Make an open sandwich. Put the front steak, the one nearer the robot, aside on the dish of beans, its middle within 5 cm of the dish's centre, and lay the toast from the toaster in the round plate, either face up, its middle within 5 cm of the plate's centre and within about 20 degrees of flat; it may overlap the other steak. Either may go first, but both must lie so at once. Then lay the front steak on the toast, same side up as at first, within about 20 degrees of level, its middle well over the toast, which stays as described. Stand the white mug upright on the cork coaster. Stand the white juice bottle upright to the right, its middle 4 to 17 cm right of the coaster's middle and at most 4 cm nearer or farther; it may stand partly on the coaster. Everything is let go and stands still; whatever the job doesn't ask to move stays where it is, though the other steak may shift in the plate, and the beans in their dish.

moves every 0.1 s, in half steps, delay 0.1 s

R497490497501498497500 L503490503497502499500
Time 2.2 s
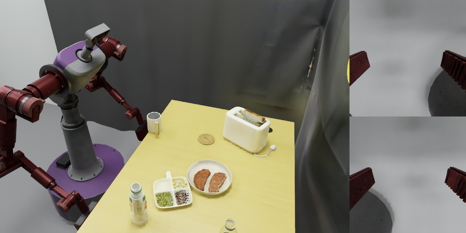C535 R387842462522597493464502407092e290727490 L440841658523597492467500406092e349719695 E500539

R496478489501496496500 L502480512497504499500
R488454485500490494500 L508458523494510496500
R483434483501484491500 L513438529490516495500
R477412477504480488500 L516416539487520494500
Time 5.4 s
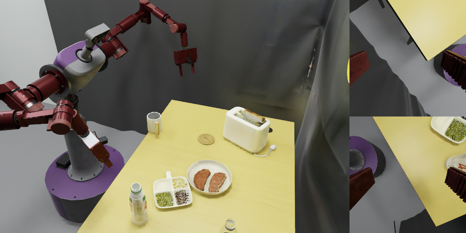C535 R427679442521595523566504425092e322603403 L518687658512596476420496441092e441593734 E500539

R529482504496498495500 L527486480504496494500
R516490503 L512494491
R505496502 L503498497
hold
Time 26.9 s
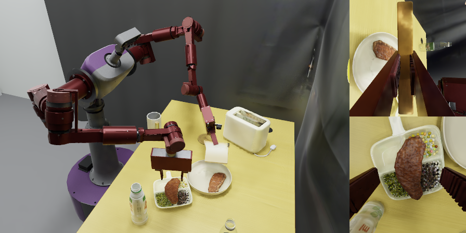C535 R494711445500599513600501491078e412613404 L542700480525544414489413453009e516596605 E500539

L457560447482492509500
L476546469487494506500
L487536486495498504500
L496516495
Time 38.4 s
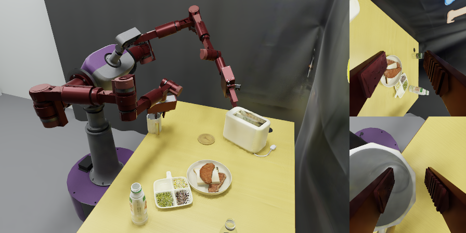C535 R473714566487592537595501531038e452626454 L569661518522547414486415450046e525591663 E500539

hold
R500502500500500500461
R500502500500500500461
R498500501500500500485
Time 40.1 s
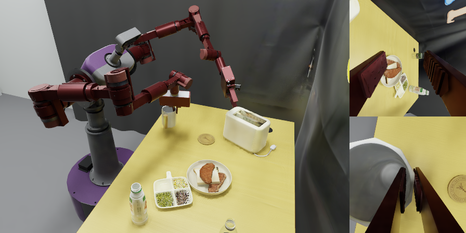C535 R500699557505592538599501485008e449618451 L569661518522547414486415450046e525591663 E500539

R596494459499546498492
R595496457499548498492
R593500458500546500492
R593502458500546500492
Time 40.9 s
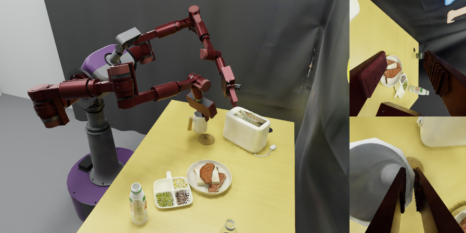C535 R543699536531592523561499421008e451617459 L569661518522547414486415450046e525591663 E500539

R539524479500520500492
R516522492500510500492
R505514497
hold
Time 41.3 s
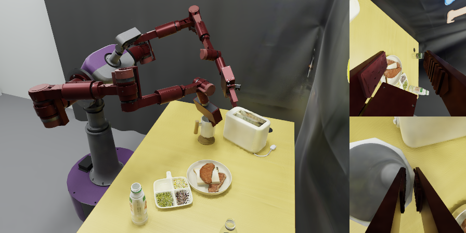C535 R548704534533592521552500415008e453621461 L569661518522547414486415450046e525591663 E500539

hold
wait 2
R502506499
R502516499
R500528500
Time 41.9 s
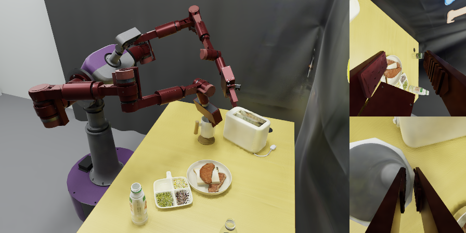C535 R548705534533592521552500415008e453623461 L569661518522547414486415450046e525591663 E500539

R500536500
R500528500e503528492
R499516498e503524492
R500508500500498500526
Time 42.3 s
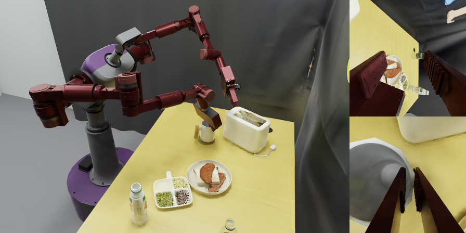C535 R548712534533592520553500415008e454627461 L569661518522547414486415450046e525591663 E500539

R500502500500498500526
R500500500500500500511
hold
hold
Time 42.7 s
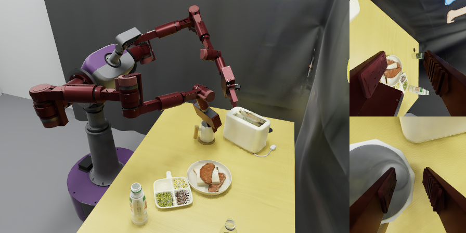C535 R548712534533592521553500415033e454627461 L569661518522547414486415450046e525591663 E500539

hold
R500488500
R500476500
R496456495
R495442489
R480446458502498499532
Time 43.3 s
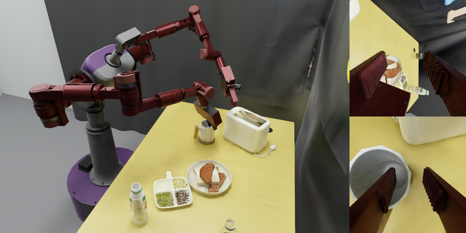C535 R548704533533592520553500415033e452623456 L569661518522547414486415450046e525591663 E500539

R463454431501496497532e468476409
R449460405501496497510e454476389
R442464390502496499500
R438468386502496499500
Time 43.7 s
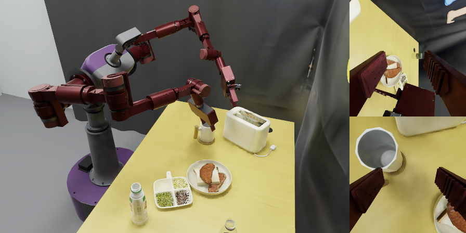C535 R539696518533592523556500417065e445618441 L570661518522547414486415450046e524591663 E500539

R437470388501494497500
R434472387501494497500
R432474388501496497500
R430476389502496499500
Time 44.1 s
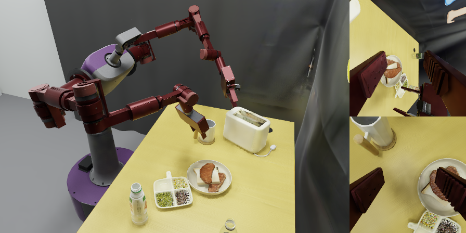C535 R523689492534591525561500420065e426614416 L570661518522547414486415450046e525591663 E500539

R428476390504496498500
R428478390503496496500
R427478391501496497500
R426478394502496499500
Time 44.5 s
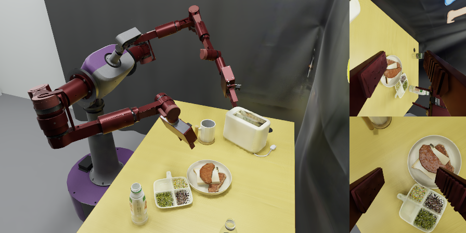C535 R507684468534590528564500423066e404615400 L570661518522547414486415450046e525591663 E500539

R426480394502496499500
R426480394502496499500
R422480395504496498500
R420482396503496496500
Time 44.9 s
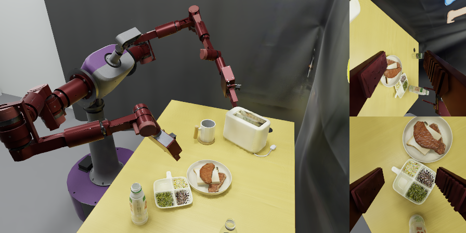C535 R492681449533589530567501426066e384617391 L569661518522547414486415450046e525591663 E500539

R420484396501496497500
R419484399502496499500
R418484401502498499500
R430488416502498499500
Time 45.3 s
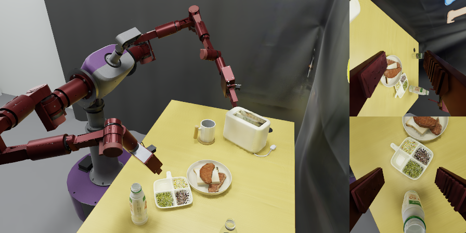C535 R472677424532589533571500430066e360622388 L569661518522547414486415450046e525591663 E500539

R441492431502498499500
R461496454
R477500475502498499500
R488502488
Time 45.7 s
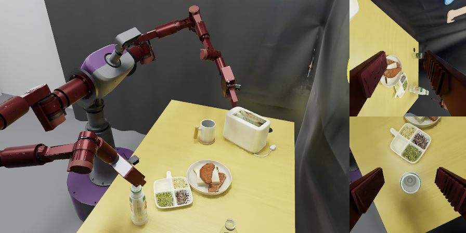C535 R462676413532588535572501431066e349625388 L569661517521547414485415450046e525591662 E500539

R497500499
hold
hold
R501512497
R504524494497502499500
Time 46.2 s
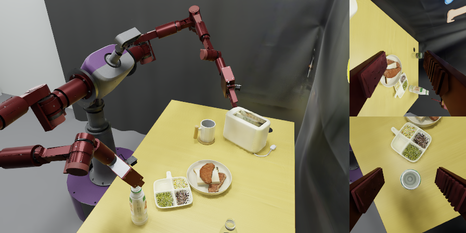C535 R462677413533588535572500431066e348625388 L569661517521547414485415450046e525591662 E500539

R503546496
R500566500
R497554499
R497534499
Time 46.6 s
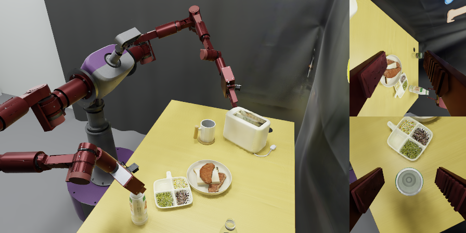C535 R462688412533588534571500430066e347627388 L569661517521547414485415450046e525591662 E500539

R500516500
R500504500
hold
hold
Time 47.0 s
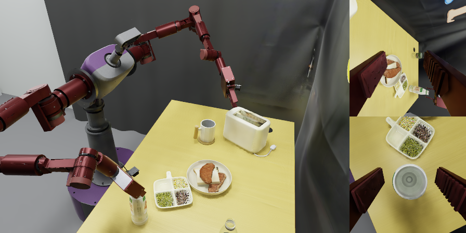C535 R462689412534588534571500430066e346627388 L569661517521547414485415450046e525591662 E500539

R500502500500500500463
R500502500500500500463
R500500500500500500485
R500500500500500500494
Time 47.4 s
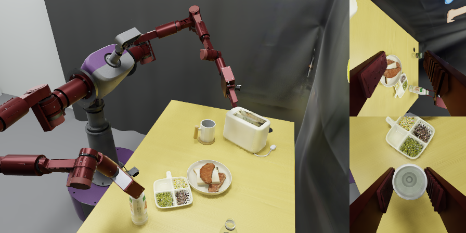C535 R462689412534588534571500430035e346627388 L569661517521547414485415450046e525591662 E500539

R500500500500500500494
R500500500500500500494
R500488500500500500504
R500476500
R509458514
R518440529
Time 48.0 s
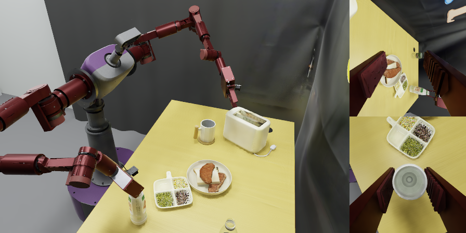C535 R462686413533588533571500430035e349626388 L569661517521547414485415450046e525591662 E500539

R540444561500496500500
R559456587500494500500
R566470601500494500500
R571480606500494500500
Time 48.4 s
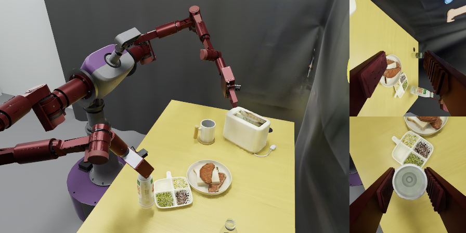C535 R473676429532588534572501431035e361621388 L569661517521547414485415450046e525591662 E500539

R571486606500492500500
R571490606499492498500
R571494606500494500500e599466526
R571496606500494500500e601466534
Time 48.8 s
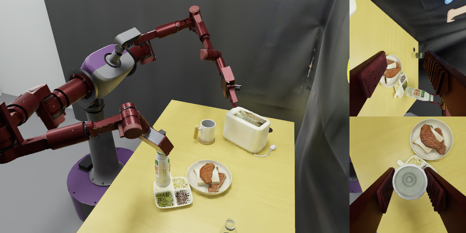C535 R489673452531588536576500435035e382616392 L569661517521547414485415450046e525591662 E500539

R573500605500494500500
R572502608500494500500
R572504608500494500500
R573506605500492500500
